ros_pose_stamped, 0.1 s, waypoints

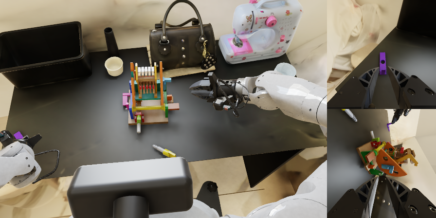R 498 -172 144, 37 82 -43, 23 37 90, 20. L 368 441 61, 55 44 -71, 62 -78 0, 30. Camera 0 -27 856, 51 -4 -86, -7 -100 0
right_pose: {position: {x: 0.4982, y: -0.1721, z: 0.1441}, orientation: {x: 0.200, y: 0.822, z: 0.524, w: 0.096}}
right_gripper: {position: 0.0200}
left_pose: {position: {x: 0.3681, y: 0.4409, z: 0.0612}, orientation: {x: -0.873, y: -0.305, z: -0.360, w: 0.125}}
left_gripper: {position: 0.0301}

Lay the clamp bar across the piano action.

right_pose: {position: {x: 0.4984, y: -0.1720, z: 0.1444}, orientation: {x: 0.200, y: 0.822, z: 0.525, w: 0.093}}
right_gripper: {position: 0.0196}
left_pose: {position: {x: 0.3690, y: 0.4411, z: 0.0592}, orientation: {x: -0.876, y: -0.302, z: -0.355, w: 0.124}}
left_gripper: {position: 0.0000}
